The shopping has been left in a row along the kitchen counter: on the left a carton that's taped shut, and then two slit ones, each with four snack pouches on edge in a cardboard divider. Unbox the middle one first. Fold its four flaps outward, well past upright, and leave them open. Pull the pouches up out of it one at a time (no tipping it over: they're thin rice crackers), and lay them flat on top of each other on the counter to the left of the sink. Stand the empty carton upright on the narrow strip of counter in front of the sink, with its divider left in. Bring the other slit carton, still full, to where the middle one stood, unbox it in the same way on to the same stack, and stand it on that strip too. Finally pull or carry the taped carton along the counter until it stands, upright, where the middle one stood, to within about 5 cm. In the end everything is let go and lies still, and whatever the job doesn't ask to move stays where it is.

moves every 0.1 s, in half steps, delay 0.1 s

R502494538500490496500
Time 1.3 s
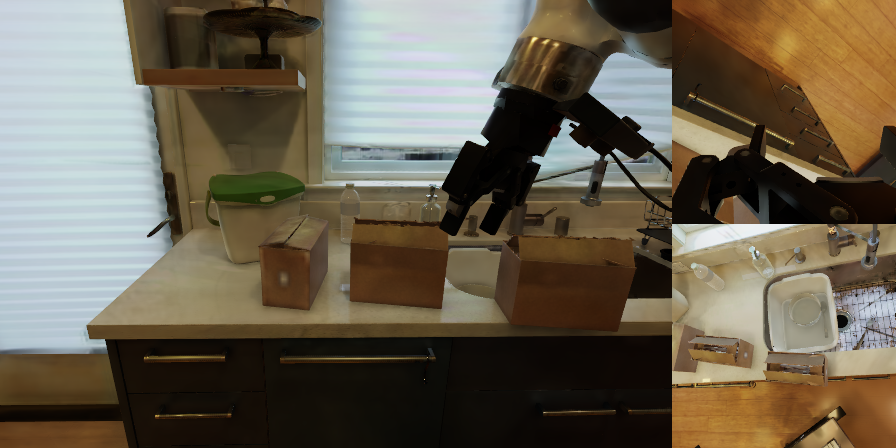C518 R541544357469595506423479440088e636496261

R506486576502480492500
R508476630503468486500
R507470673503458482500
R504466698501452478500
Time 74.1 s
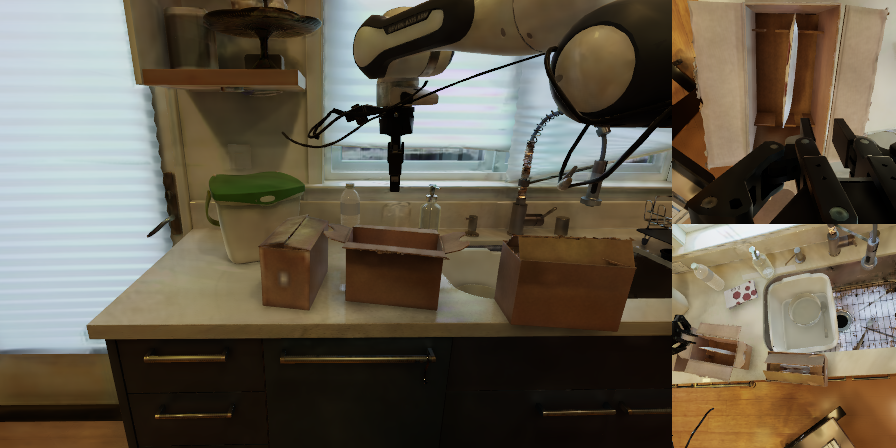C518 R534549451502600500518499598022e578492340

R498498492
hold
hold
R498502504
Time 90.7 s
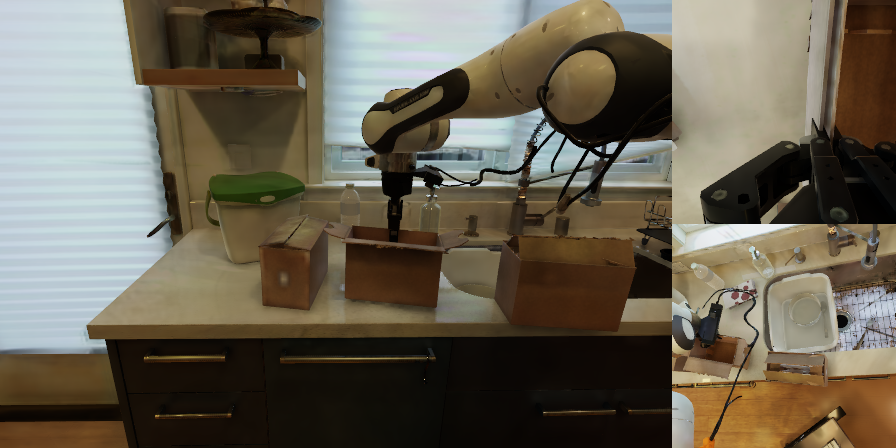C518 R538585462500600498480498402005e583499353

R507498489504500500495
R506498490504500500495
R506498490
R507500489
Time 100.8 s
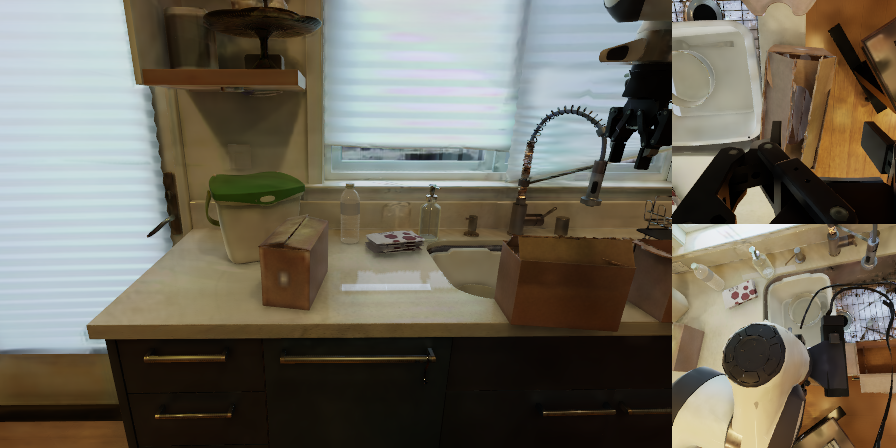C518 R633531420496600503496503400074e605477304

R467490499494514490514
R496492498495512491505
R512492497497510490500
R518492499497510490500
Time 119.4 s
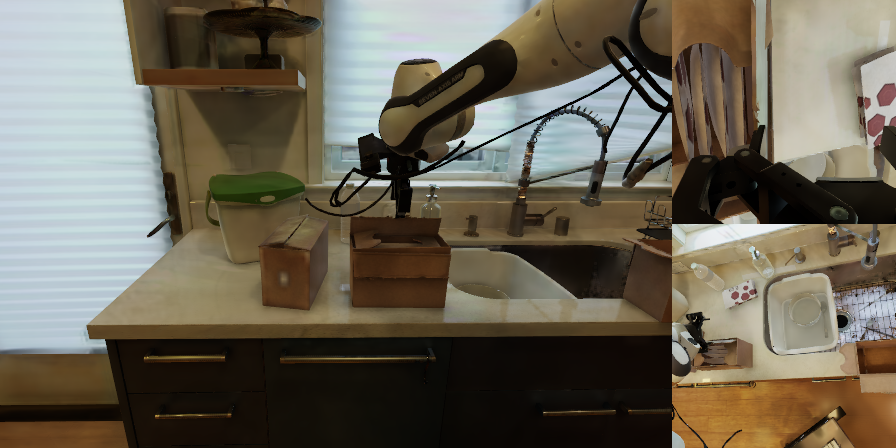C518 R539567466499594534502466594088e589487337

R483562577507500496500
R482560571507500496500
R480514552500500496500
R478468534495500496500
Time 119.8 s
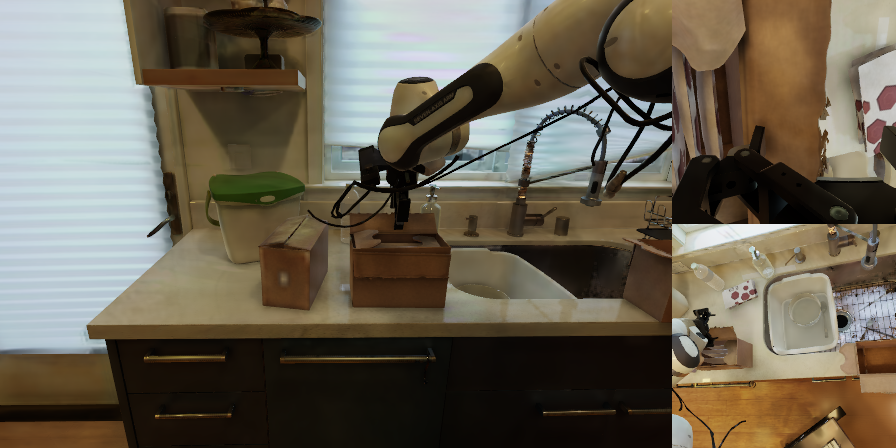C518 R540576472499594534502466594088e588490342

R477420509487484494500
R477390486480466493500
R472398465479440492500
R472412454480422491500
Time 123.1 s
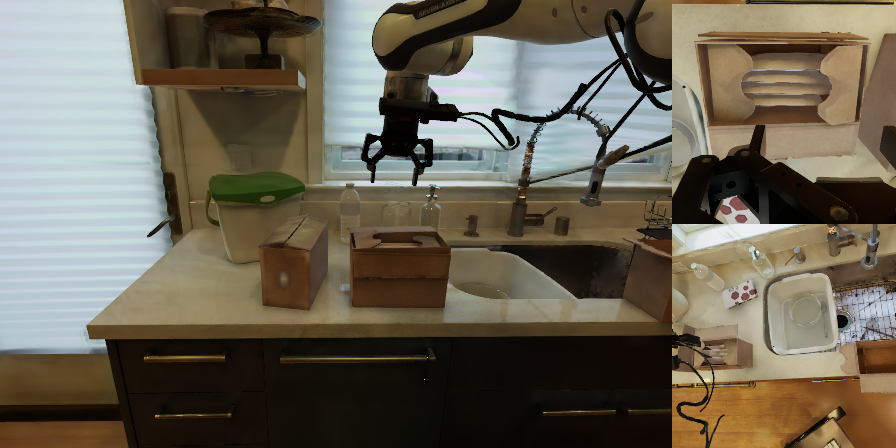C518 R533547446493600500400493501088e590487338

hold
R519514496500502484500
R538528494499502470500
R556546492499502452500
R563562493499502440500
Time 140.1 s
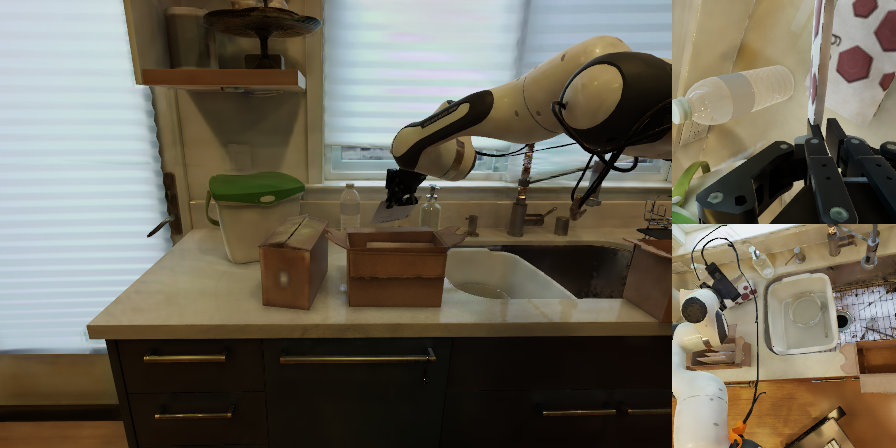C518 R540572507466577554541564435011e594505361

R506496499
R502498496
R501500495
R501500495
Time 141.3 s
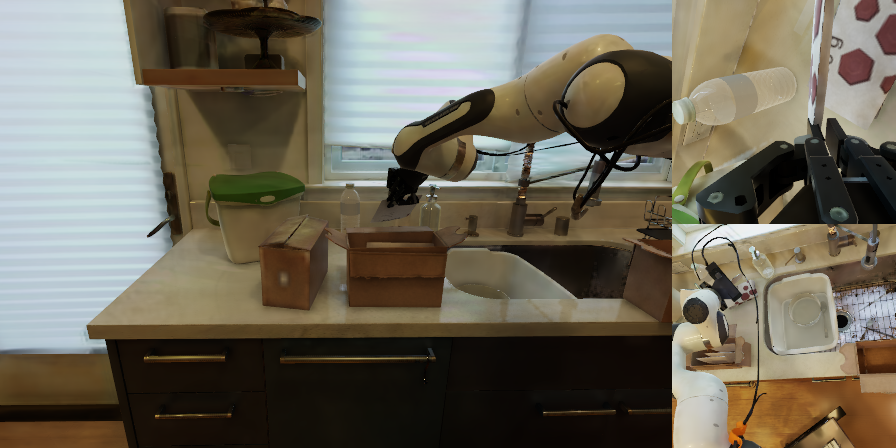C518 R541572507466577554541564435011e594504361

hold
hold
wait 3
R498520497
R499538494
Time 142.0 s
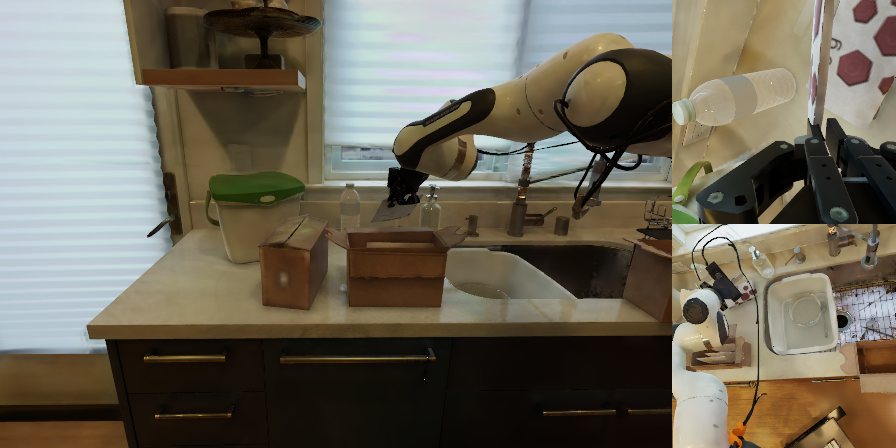C518 R541572506466577554541564435011e595504361

R500550493
R500556496
R498552501
R499548505
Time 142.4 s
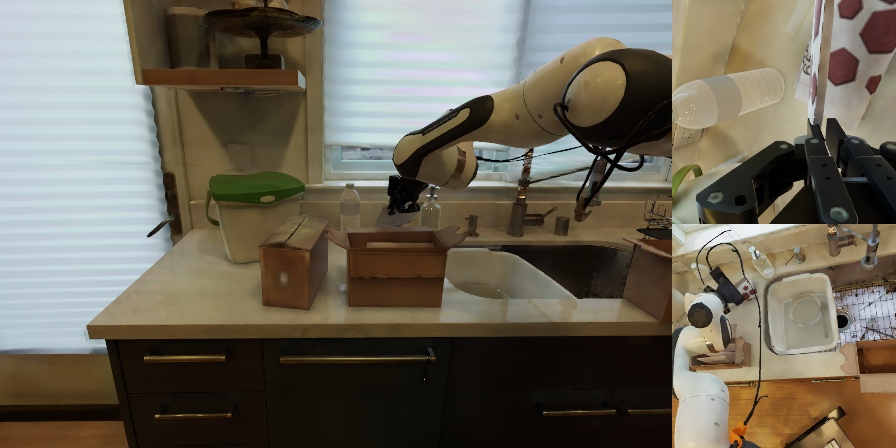C518 R542579504467577554541563434011e595504361

R496534509
R494522510
R496512512501498502517
R494508513501498502517
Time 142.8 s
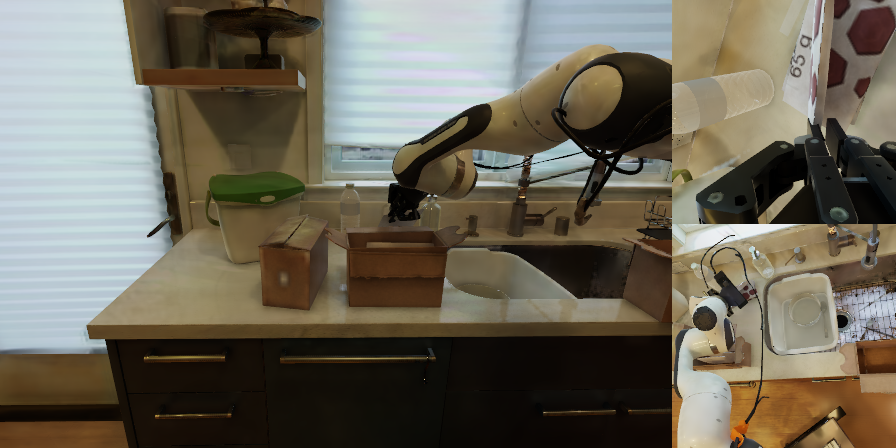C518 R542582504467577554541563434011e594505362

R494506513501498502517
R494506513501498502508
R499518503
R506528494
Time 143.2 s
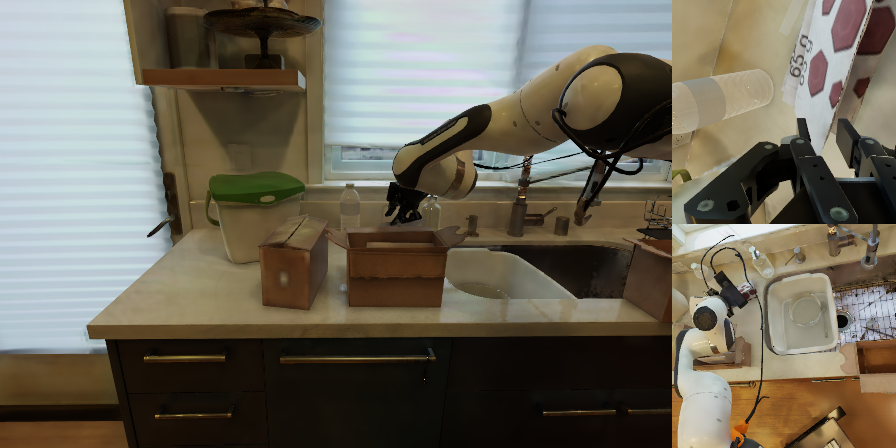C518 R542583504467577554541563435028e595505362

R510540485
R515548475
R507544484
R498538497
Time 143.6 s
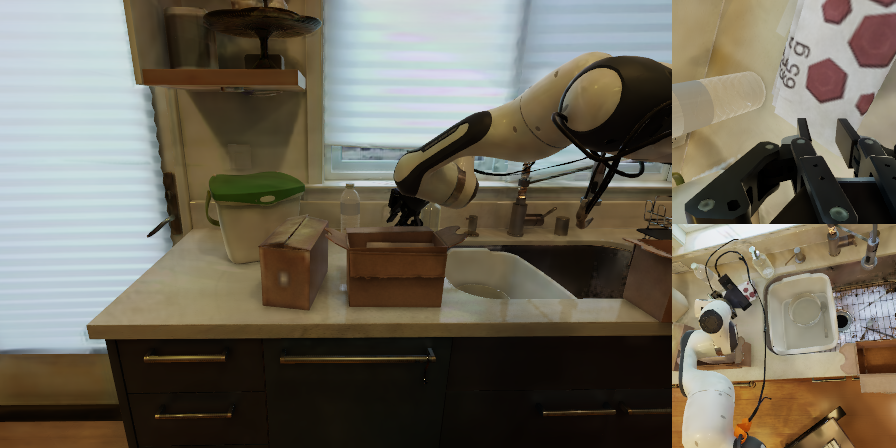C518 R544589503466577554541564435027e595506363

R487526513
R478518525
R472512535
R469510542
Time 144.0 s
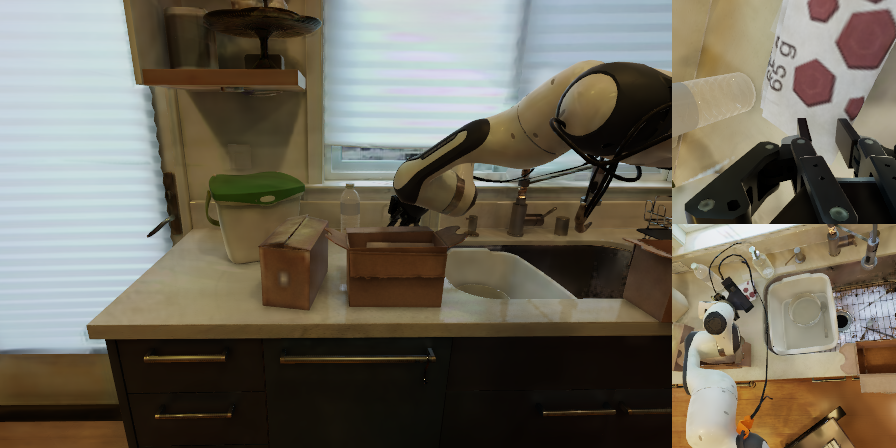C518 R542592504466577554541564435027e595508365

R486504520
R505500497
R521492476
R530484461
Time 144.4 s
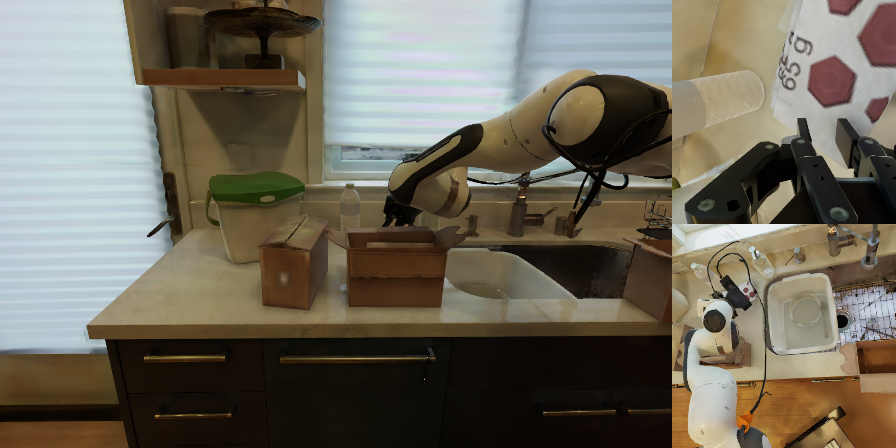C518 R541593506465576555540565436027e595510366

R533456450
R532428441
R528394425490506494500
R524374411479514492500
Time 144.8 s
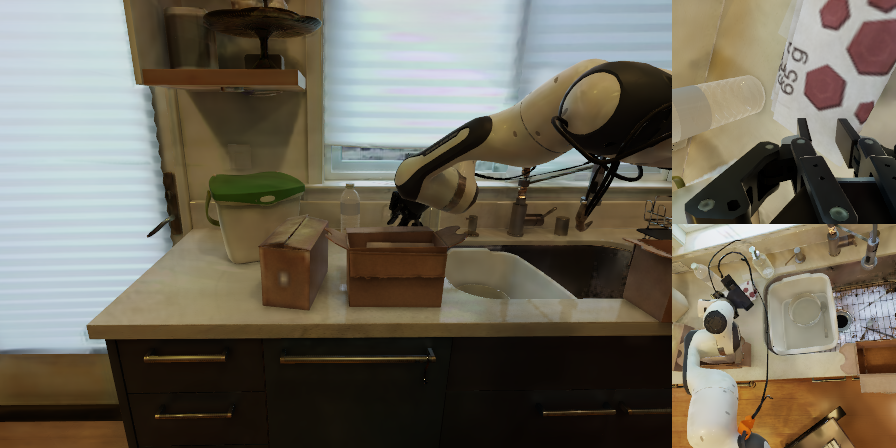C518 R545585504466576556540566436027e596504361

R516386397465528488500
R515402393455540483500
R514426394448548480500
R512442402447550478500
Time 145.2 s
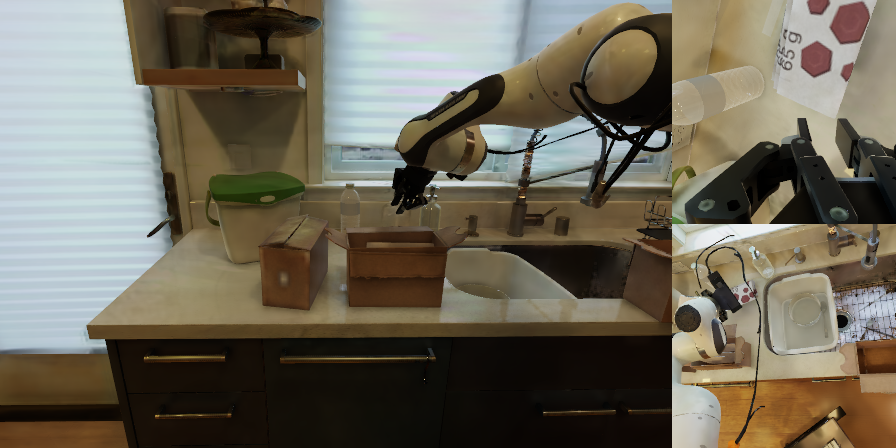C518 R544569491476586544533550420027e593496352

R500446398447552478495
R487444392448554475495
R466442376454548478500
R448438366460542480500
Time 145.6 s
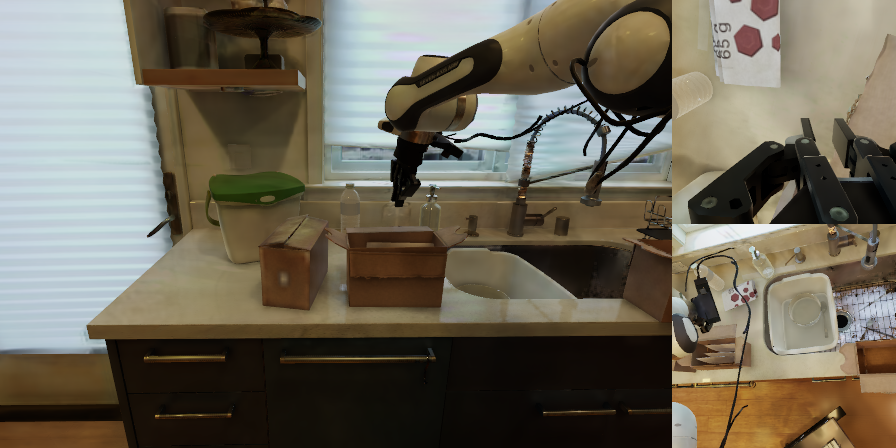C518 R539562474490597522518524404022e588492346

R437440359469532483500
R434444355473528486500
R441448365478524487500
R447454373481522488500
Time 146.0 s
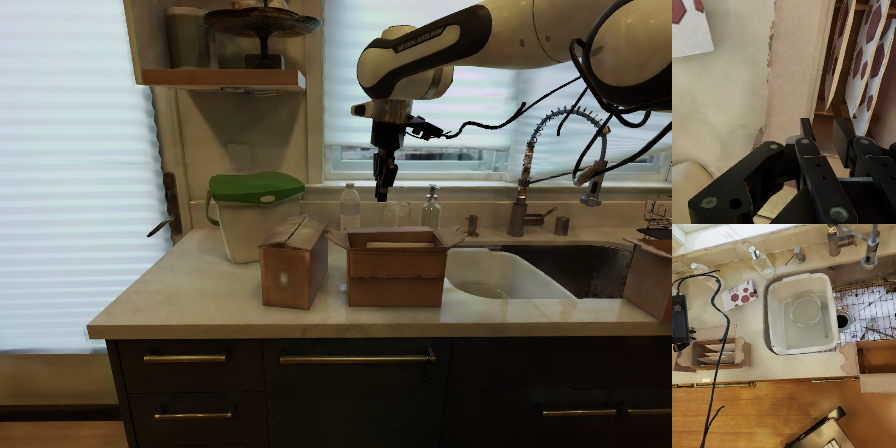C518 R525554453495600507508508401022e584491342

R463462399485518490500
R474468418488516491500
R494480450493514492500
R507486473494512494500
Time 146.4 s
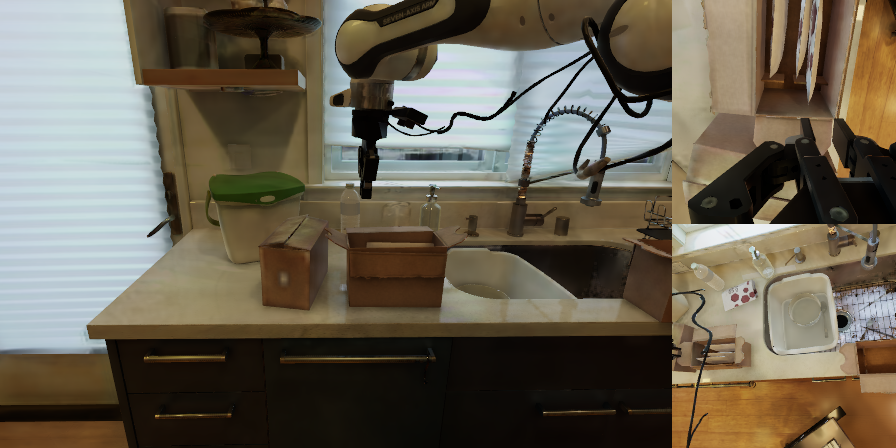C518 R516550440498600501504501400022e583489338

R516492488497510495500
R518492491497510495500
R519492493497510495500
R519492493497510495500
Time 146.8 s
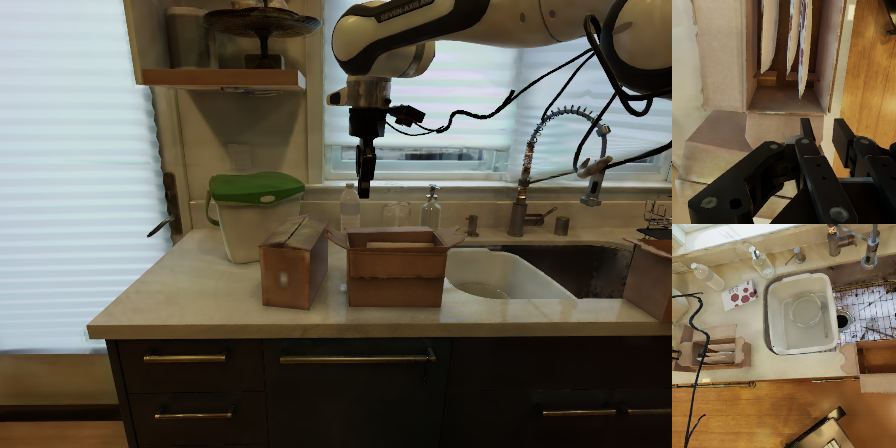C518 R516549438498600500503500400022e583489338

R517492497500508496500
R513494499501504497500
R509496499
R506498499
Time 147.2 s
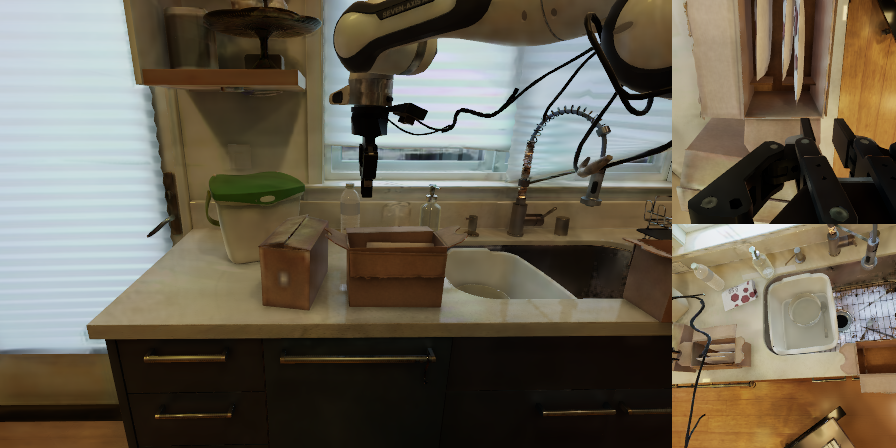C518 R518548438499600499500499400022e583489338

hold
hold
hold
hold
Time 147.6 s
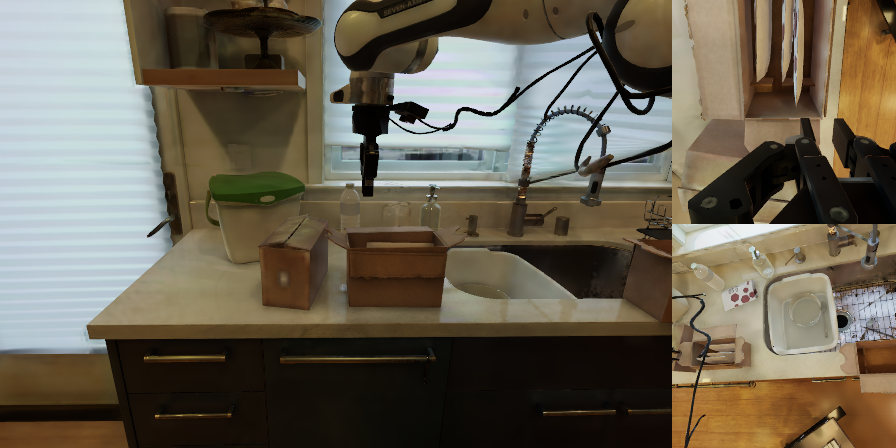C518 R518548438500600499499499400022e583489337

hold
hold
hold
hold
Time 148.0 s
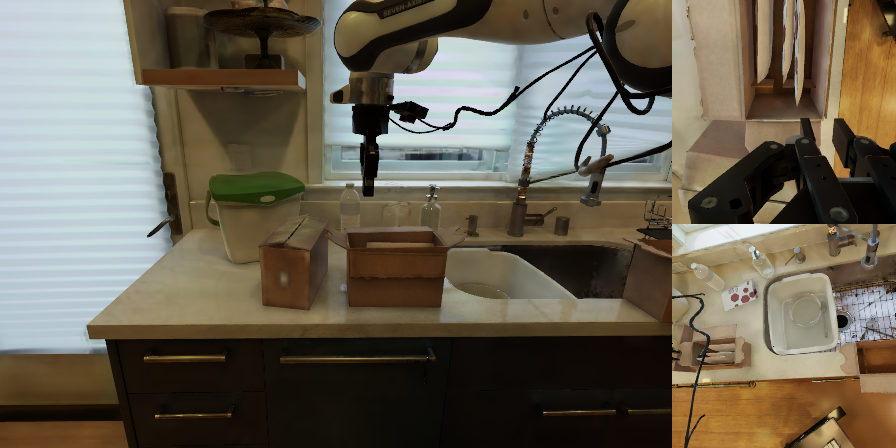C518 R518548438500600500500500400022e583489337

hold
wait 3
R498524504503500501500
R494548506504502500500
R491588508507502500500
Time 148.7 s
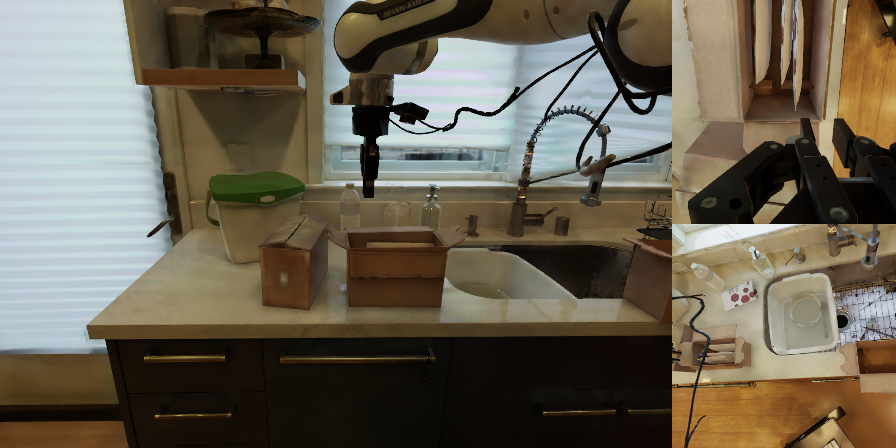C518 R519550438500600500500500400022e583488337

R487616510510500501500
R488622507510500501500
R489614504509500499500
R492592502509502499500
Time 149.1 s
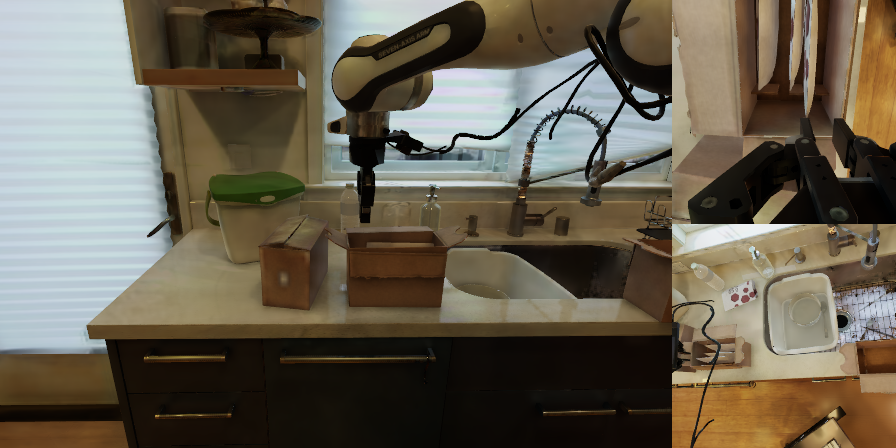C518 R517567439501600504500504400022e583488337

R492576502507502500500
R493566504
R494562506
R493558509
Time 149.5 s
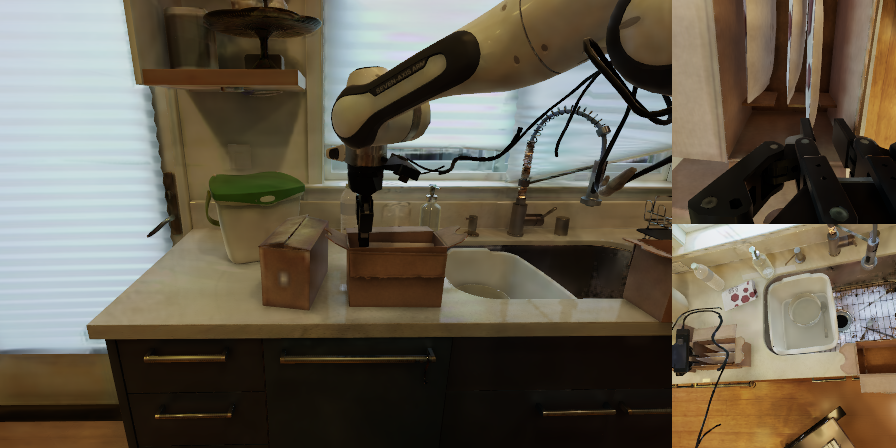C518 R517578438501600506500506400022e583488337

R493554511
R492540514
R494528513
R494518513503502501477
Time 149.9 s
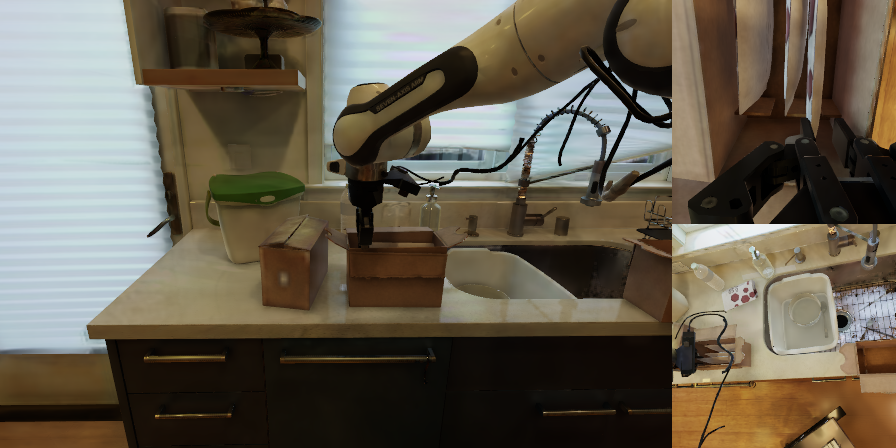C518 R517584438501600506500506400022e582489337

R494512513503502501477
R494510513500502500481
R493510511500502500489
R493508511500502500489
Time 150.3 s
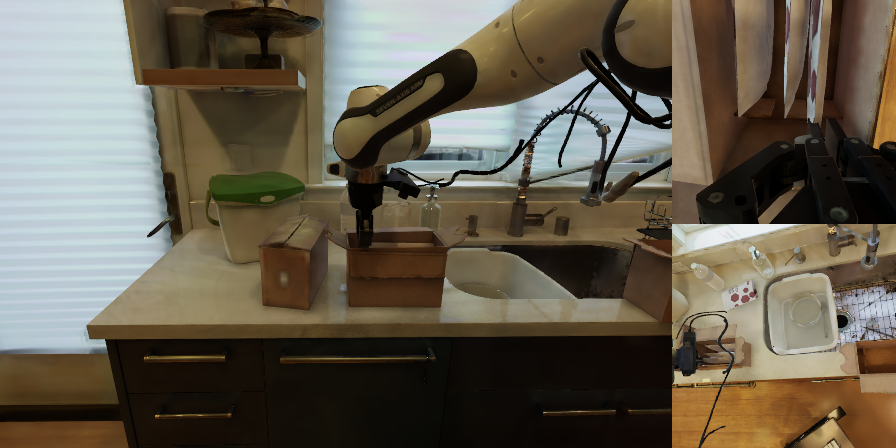C518 R517584438501600507500507400011e582489337

R493508511500500500489
R493508511
R494508510
R494508510
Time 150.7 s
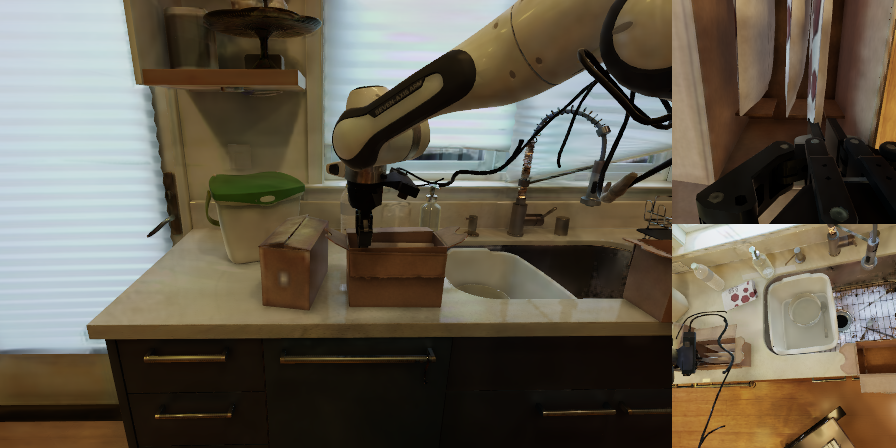C518 R517584439501600507499507400011e582489338

R497508507
R496508505
R496508505
R496508505
R496508505
R496508505
R498508504
R498508504
R498508504
R498508504
R498486504
R498464501
R501438497
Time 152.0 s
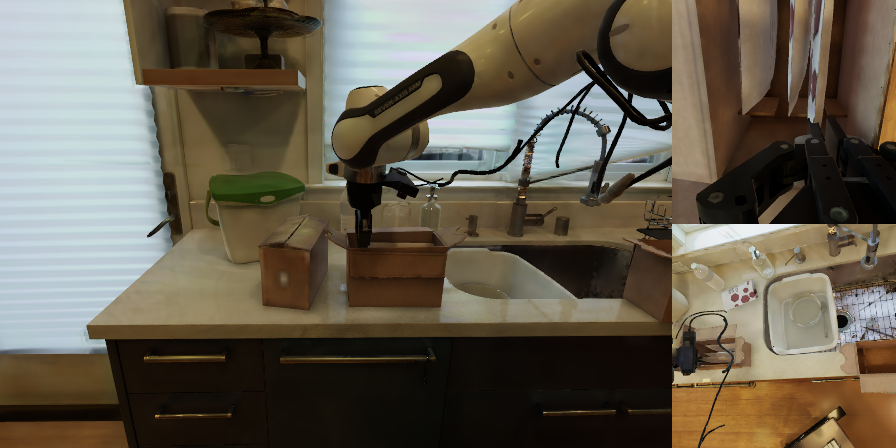C518 R516584439501600507499507400011e582489338

R503414493
R507390489
R510374485
R512348481
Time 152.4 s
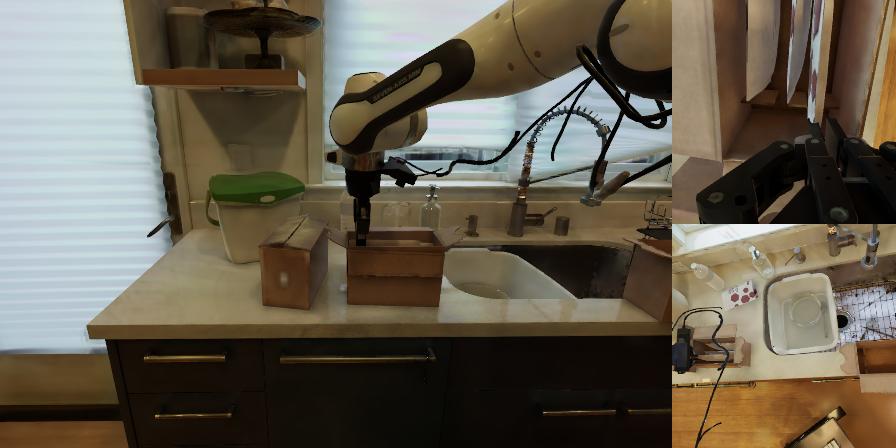C518 R516575441501600508499508400011e582489337

R513328478
R518328483498496501490
R520336486499494503490
R533382513505486504490
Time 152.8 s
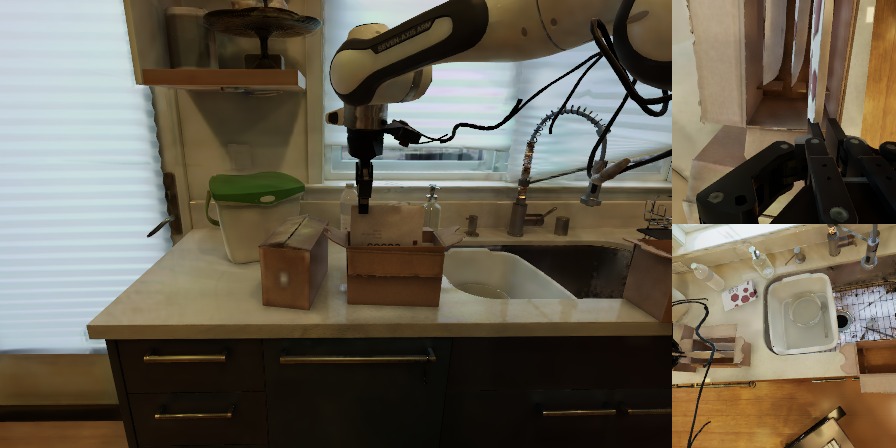C518 R517553441501600509498509400011e583487335

R547422535508476505490
R573470575516464507490
R591502606523454507490
R604520631529448510490
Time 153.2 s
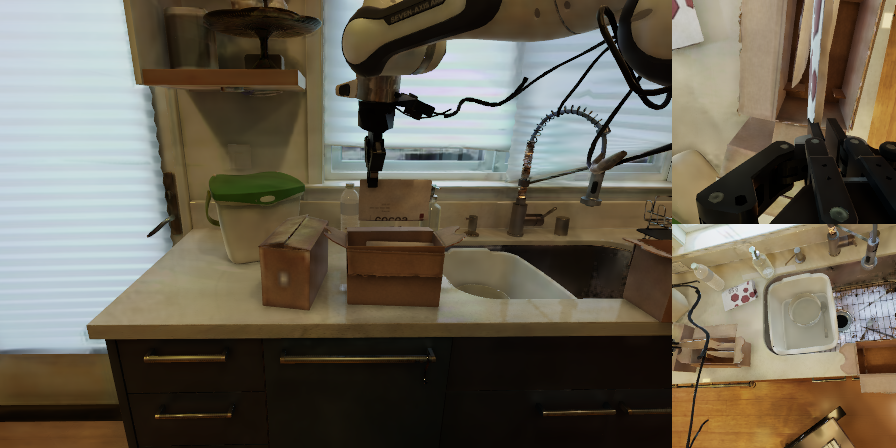C518 R525545452498598518510518402011e586487336

R608532638530444512490
R600538641533442516490
R594540642535442516490
R564550646541450518490
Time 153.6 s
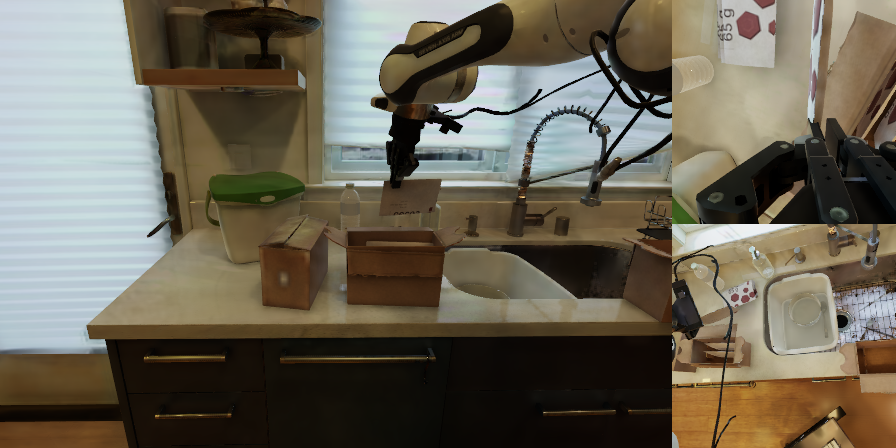C518 R542552476487594533533535412011e590490342

R535560649544456518490
R496564633542468519490
R466562616537476520490
R456542587527484519490
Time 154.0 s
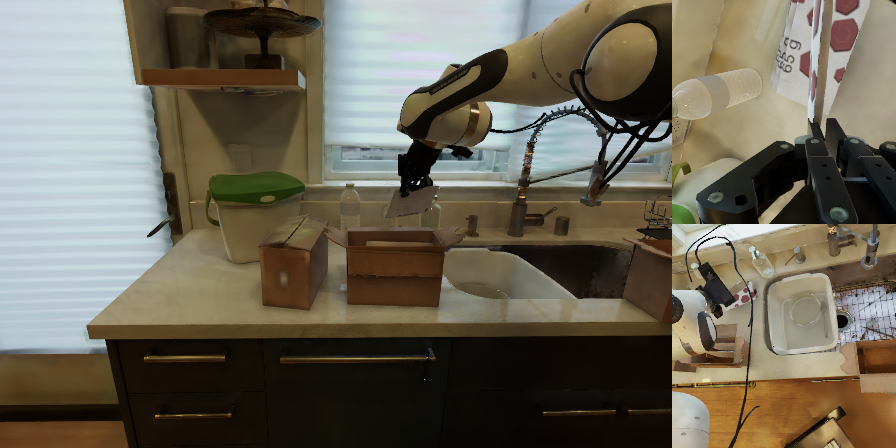C518 R547565497474584548542555428011e592496352

R456520566522490517490
R471494541514492512490
R484476524511494510490
R492466510505494509490
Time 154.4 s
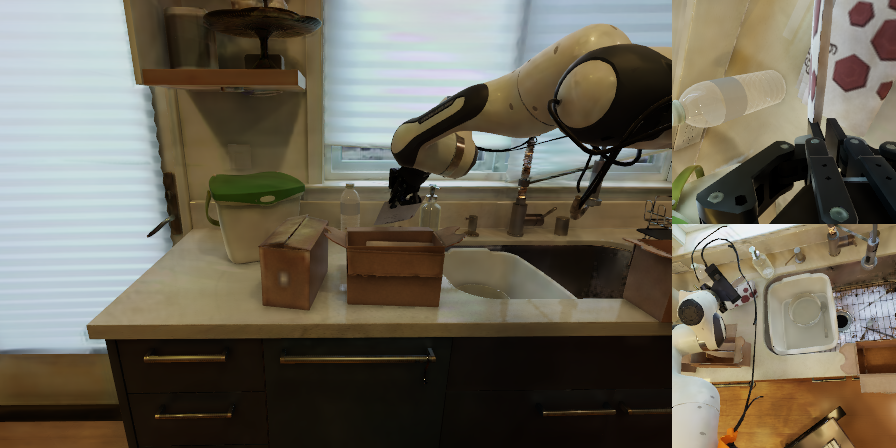C518 R542572505469579554542562433011e591502358

R496464505504494507490
R497468502503494505490
R497472499501494506490
R498478497500496504490
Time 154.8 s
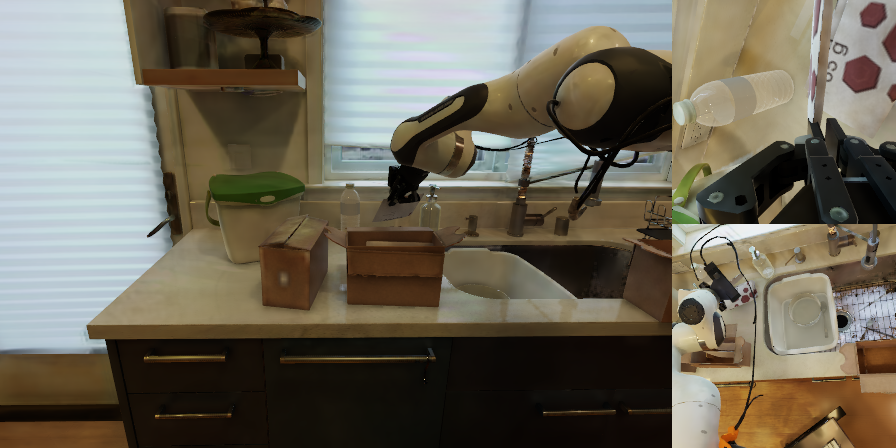C518 R541569506467577555541564435011e591503359

R500486496
R499494491
R498498489
R499500491
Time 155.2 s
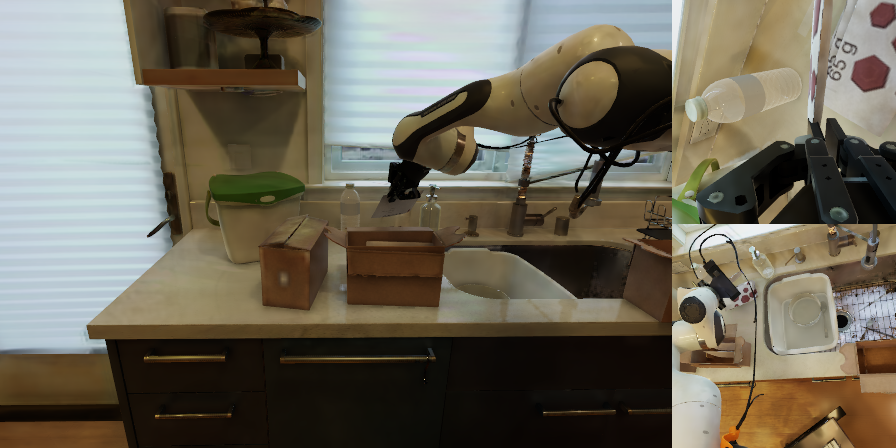C518 R541568506465576555541565436011e592502359

R502498492
R503498493
R504500495
R504502495
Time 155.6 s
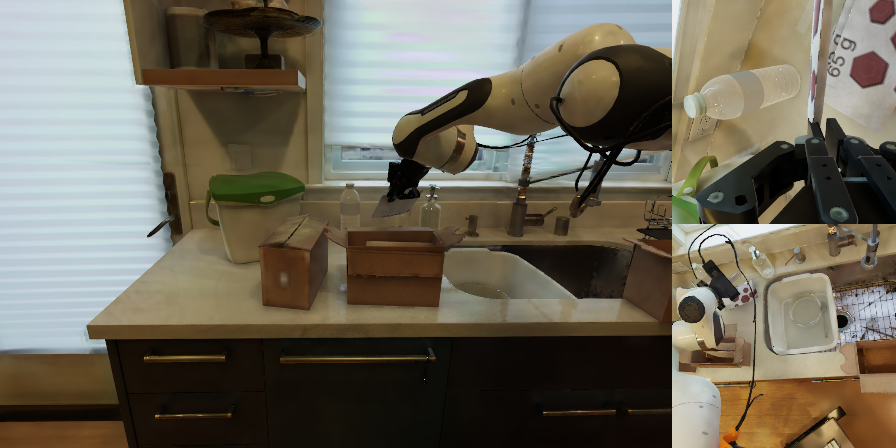C518 R541567506465577554541564435011e592502359

R503502498
R502504496
R502504496
R502502496
hold
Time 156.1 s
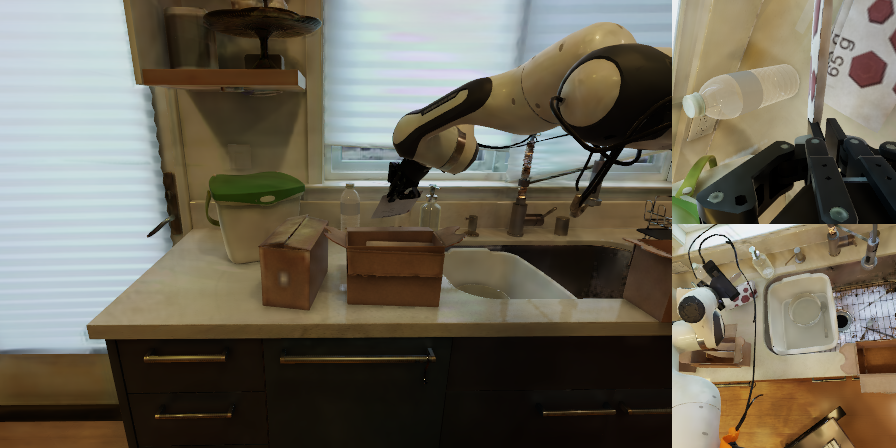C518 R541568505465577554541564435011e592502359

hold
hold
hold
hold
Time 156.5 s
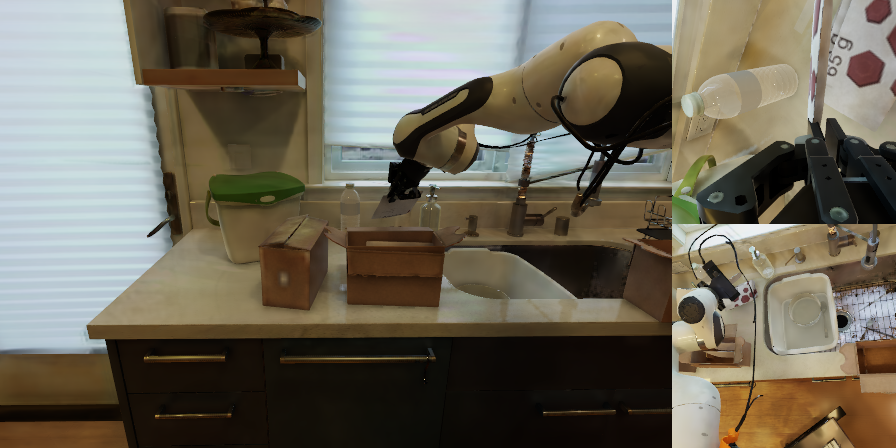C518 R541568505466577554541564435011e592502358

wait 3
R500516493496500498490
R503530482491500493490
R506544478490500492490
R505550476490500492490
R503548482491500493490
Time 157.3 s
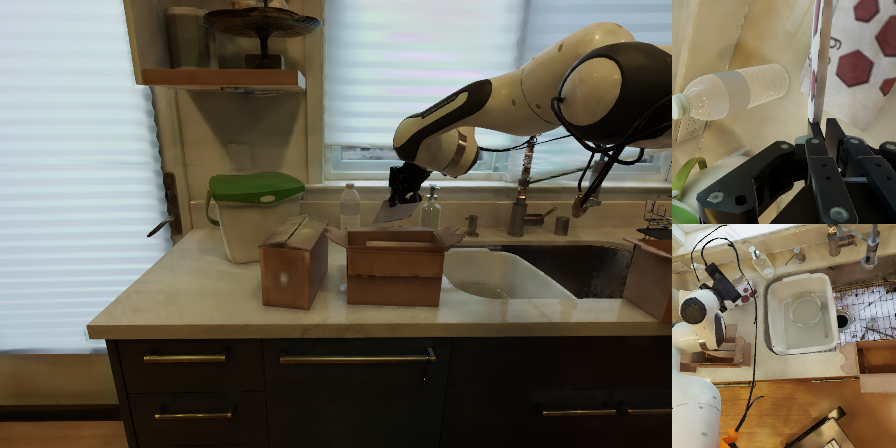C518 R542573503467579551543561433011e592502358

R501544490495502496490
R501530497
R501518502
R500510507501502497517
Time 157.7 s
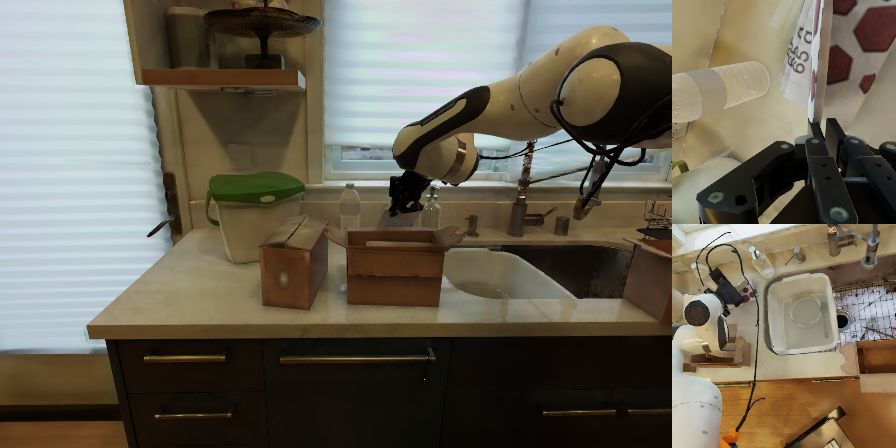C518 R542578500468581549543558431011e591502358

R498506508502502496517
R498504508503502498517
R498504508503502498516
R503518501501500497507
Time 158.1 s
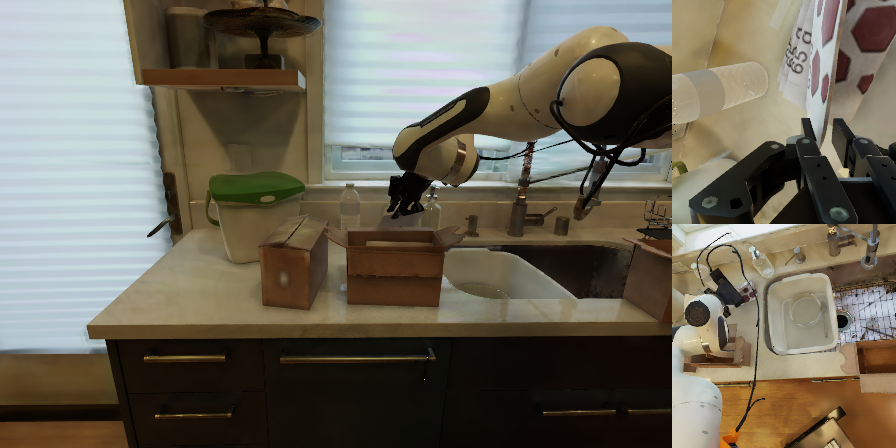C518 R542577501468581549543559432028e591502358

R508534493
R512546486
R515552482
R512552488
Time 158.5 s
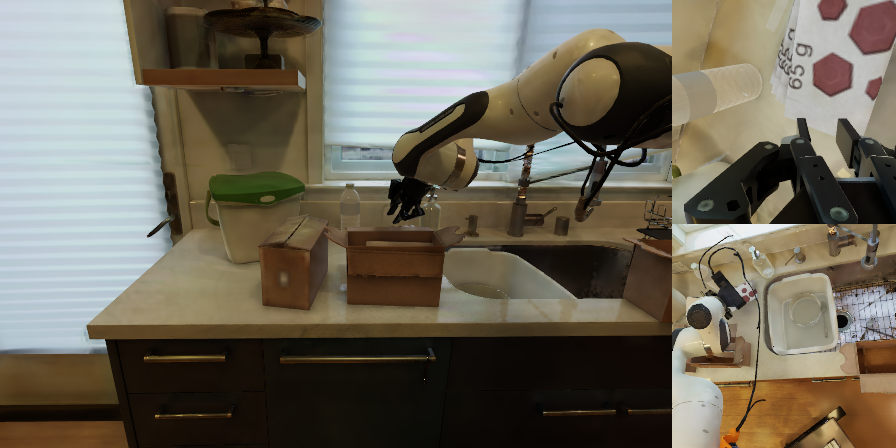C518 R543581499469581549543558431028e591502358

R505550497
R493538511
R483528526
R478520537
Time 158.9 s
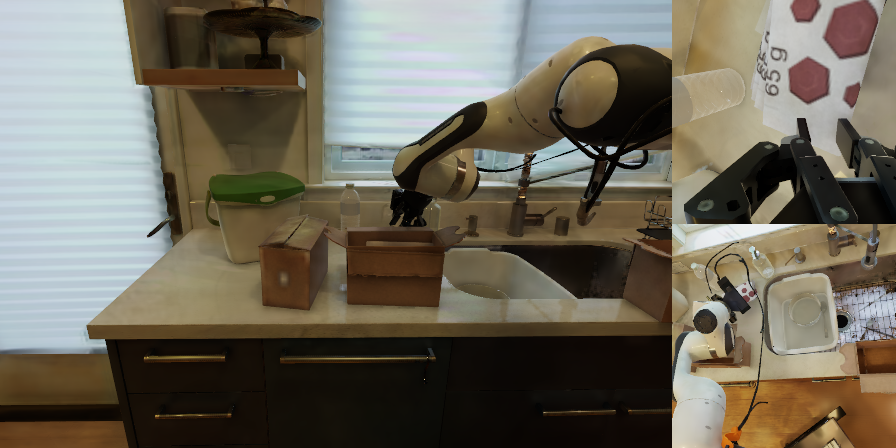C518 R544589498470582549543557430028e591503359

R471514545504496502500
R484504528
R498500508
R512490488
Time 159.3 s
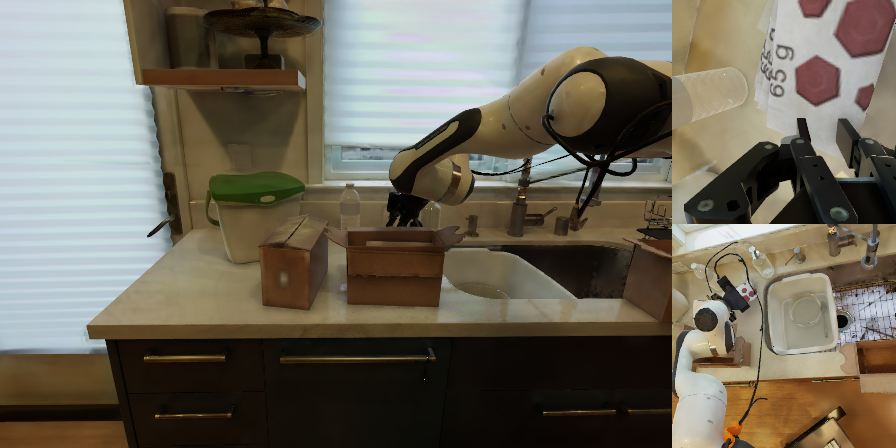C518 R543590500470581549543558431028e591504361

R521482473
R524456462
R524430455
R524416455495498499500
